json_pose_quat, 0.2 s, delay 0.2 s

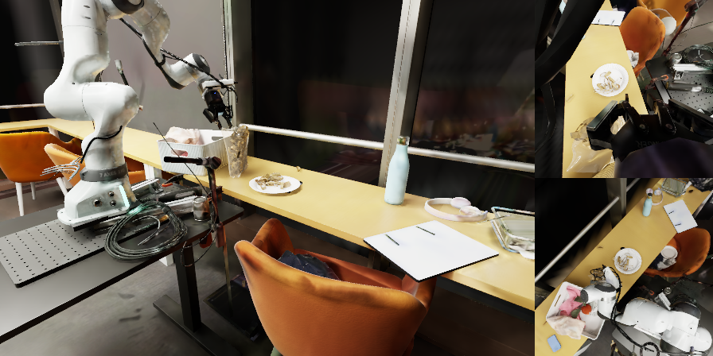R 505 6 262, -10 -63 -77, -98 21 -5, 46. Camera -306 -961 466, 70 62 -34, 66 -75 -1
{"arm": {"position": [0.505, 0.006, 0.262], "rotation": [0.248, 0.584, -0.738, 0.229], "gripper": 0.046}}

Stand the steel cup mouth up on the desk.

{"arm": {"position": [0.399, -0.077, 0.221], "rotation": [0.246, 0.563, -0.756, 0.226], "gripper": 0.057}}
